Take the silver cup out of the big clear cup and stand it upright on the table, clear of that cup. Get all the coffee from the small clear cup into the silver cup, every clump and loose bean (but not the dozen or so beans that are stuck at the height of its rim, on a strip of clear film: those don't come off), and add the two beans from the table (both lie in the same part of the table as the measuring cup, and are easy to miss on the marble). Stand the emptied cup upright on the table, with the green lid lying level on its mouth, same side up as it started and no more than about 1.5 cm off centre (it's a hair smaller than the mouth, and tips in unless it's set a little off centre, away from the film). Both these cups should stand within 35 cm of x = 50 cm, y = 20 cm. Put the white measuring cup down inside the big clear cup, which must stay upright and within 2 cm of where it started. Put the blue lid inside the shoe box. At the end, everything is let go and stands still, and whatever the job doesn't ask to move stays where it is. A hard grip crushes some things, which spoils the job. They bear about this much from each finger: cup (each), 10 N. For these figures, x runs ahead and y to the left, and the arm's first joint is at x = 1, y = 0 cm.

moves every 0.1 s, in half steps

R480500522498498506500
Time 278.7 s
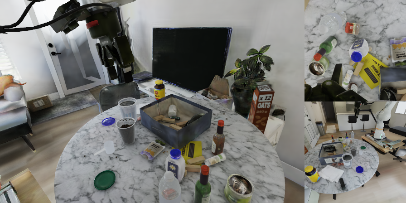C527 R480539351516598491440516578088e382457275

R458502543495494511500
R438502563493492517500
R448498556494494515500
R449494563493496517500
R446494566492496518500
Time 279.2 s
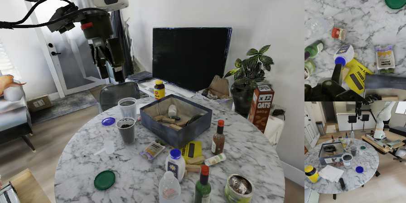C527 R471541359510599490434514574088e385456277

R438494573492496523500
R452494562492498518500
R451494564492496518500
R447494567492496518500
R437494575491496520500
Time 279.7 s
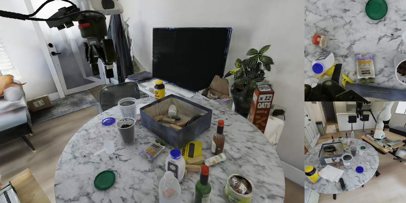C527 R461541370501599487429510570088e390455282

R450492561493498517500
R449492563490496518500
R446492566489496519500
R439492572491496520500
R449492563492498518500
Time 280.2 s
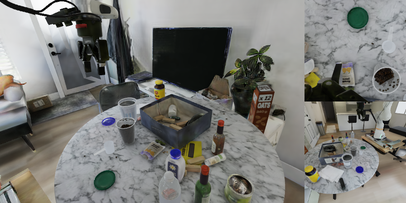C527 R450542381493598483425506566088e395454289

R456492557491498516500
R461492551492498514500
R465490546492500514500
R467490542493500512500
R472490536493500510500
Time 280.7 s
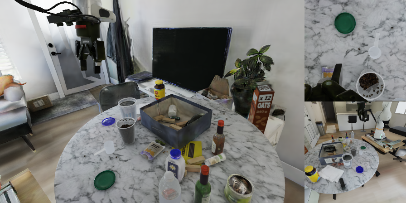C527 R444542388487597480423503563088e399454295

R476490531496502509500
R477490527496502509500
R479488524496502509500
R479488524495502507500
R479488524495502507500
